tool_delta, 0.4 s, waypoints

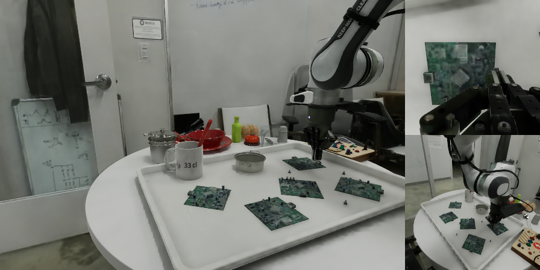R 353 259 702, 1 100 1, 22 1 -98, 1. Camera 305, 0 25 97, 100 2 0

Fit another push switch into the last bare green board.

R498498513499499499499
